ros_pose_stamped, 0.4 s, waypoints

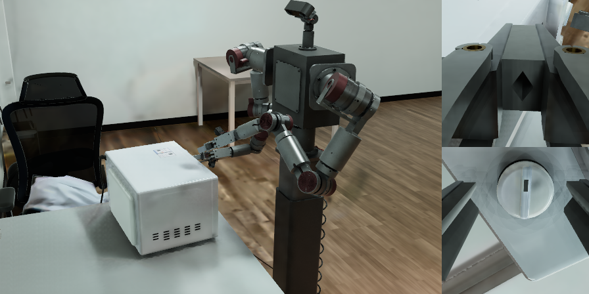R 386 -220 174, 99 11 -1, -9 86 50, 52. L 375 -15 296, 43 -76 -50, -87 -49 0, 0. Camera 941 1739 977, -32 -88 -34, -94 34 0
right_pose: {position: {x: 0.3857, y: -0.2204, z: 0.1739}, orientation: {x: 0.146, y: 0.695, z: 0.222, w: 0.668}}
right_gripper: {position: 0.0524}
left_pose: {position: {x: 0.3749, y: -0.0152, z: 0.2965}, orientation: {x: 0.747, y: -0.436, z: 0.433, w: 0.254}}
left_gripper: {position: 0.0000}

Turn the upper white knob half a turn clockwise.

right_pose: {position: {x: 0.4016, y: -0.2171, z: 0.1777}, orientation: {x: 0.145, y: 0.691, z: 0.220, w: 0.673}}
right_gripper: {position: 0.0487}
